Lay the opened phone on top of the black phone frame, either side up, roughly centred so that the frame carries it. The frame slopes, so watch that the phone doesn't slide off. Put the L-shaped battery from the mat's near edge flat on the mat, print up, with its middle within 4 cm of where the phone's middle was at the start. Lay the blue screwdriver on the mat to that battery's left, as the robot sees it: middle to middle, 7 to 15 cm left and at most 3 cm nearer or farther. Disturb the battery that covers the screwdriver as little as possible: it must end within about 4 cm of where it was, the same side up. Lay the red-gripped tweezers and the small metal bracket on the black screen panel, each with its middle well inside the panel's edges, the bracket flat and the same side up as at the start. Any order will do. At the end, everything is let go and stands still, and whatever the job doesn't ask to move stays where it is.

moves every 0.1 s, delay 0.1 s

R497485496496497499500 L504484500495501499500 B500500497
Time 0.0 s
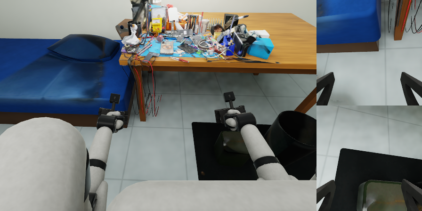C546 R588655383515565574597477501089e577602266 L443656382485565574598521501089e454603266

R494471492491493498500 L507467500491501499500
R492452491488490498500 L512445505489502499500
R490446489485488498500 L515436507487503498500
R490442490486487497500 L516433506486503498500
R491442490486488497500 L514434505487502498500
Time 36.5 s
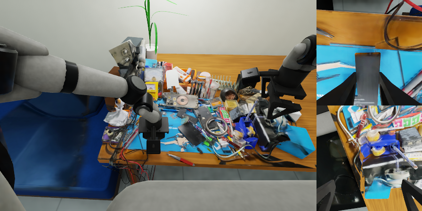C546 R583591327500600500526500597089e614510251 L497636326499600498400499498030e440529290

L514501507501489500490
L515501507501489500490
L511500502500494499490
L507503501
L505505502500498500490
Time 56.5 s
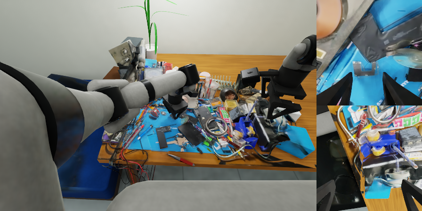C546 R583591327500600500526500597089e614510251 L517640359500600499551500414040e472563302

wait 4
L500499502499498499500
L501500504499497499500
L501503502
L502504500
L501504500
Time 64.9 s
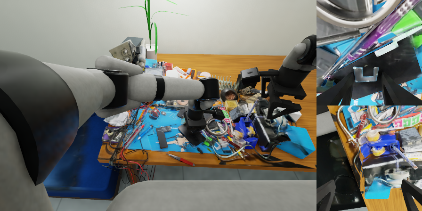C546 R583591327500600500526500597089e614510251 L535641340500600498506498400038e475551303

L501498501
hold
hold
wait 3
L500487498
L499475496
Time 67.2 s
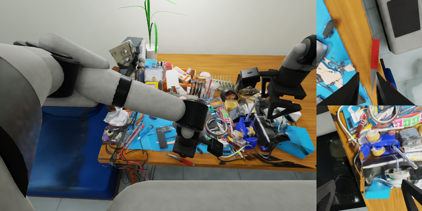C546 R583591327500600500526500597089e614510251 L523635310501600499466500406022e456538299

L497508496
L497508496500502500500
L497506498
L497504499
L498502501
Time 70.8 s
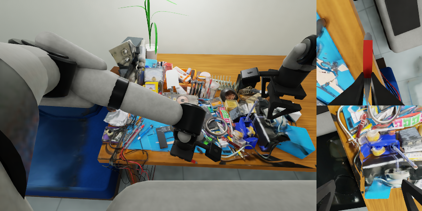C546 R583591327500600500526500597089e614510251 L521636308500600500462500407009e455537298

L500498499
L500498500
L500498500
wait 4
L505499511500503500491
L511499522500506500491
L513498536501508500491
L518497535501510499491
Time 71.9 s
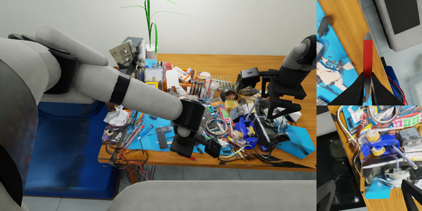C546 R583591327500600500526500597089e614510251 L522636313499600497459497409009e457536299

L516498532502509500491
L514499529501508500491
L514499526500508500491
L511499525501507500491
L509499519501506500491
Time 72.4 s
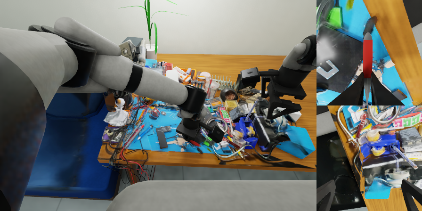C546 R583591327500600500526500597089e614510251 L528635327500600497447498415009e464534301

L507499513501504500491
L505503510
L504507507501502500491
L503508506
L503508503
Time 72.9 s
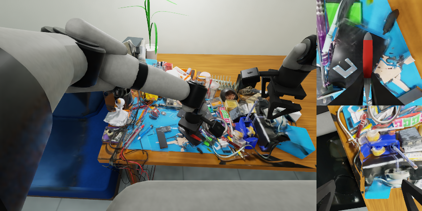C546 R583591327500600500526500597089e614510251 L531636333500600499443499418009e467534301

L503507504500502500491
L503506504
L501506502
L501505501
L501504501500501500514
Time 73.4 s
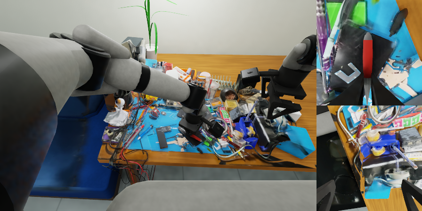C546 R583591327500600500526500597089e614510251 L532639334500600498442499419009e468537302

L500502501501501500509
L500501500501501501508
hold
hold
hold
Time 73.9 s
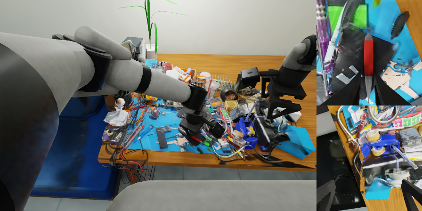C546 R583591327500600500526500597089e614510251 L533639334500600499441499419017e469537302

hold
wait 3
L500485500
L500470501
L501454500498493497540
L502447503498485495540
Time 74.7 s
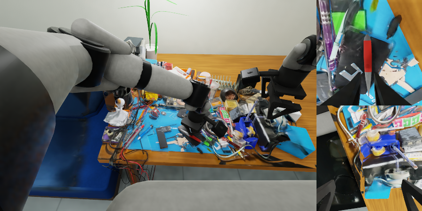C546 R583591327500600500526500597089e614510251 L534633333501600498441499419024e468533301

L500447503497482494540
L502449500496482494540
L502454500497484494529
L502460500497486495514
L500478499498492497500
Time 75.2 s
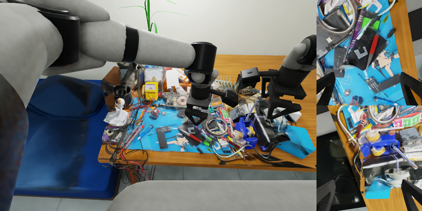C546 R583591327500600500526500597089e614510251 L536609335512599495467499406088e462524299

L499491500
L499498498
L499498497
L499498497
L500499498
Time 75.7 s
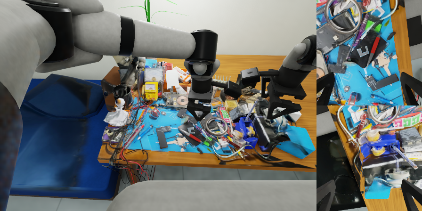C546 R583591327500600500526500597089e614510251 L537604335515599495471500404089e460522298

hold
hold
hold
hold
hold
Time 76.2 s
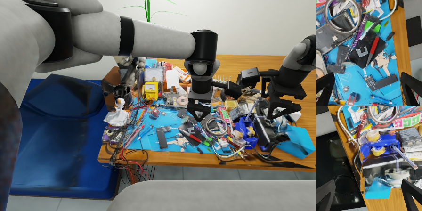C546 R583591327500600500526500597089e614510251 L537604335515599495471500404089e460522298

hold
hold
hold
hold
hold
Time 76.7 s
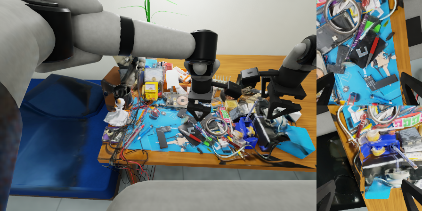C546 R583591327500600500526500597089e614510251 L537604335515599495471499404089e460522298

hold
hold
hold
hold
hold
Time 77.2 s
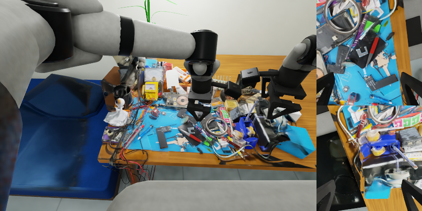C546 R583591327500600500526500597089e614510251 L537604335515599495471499404089e460522298

done
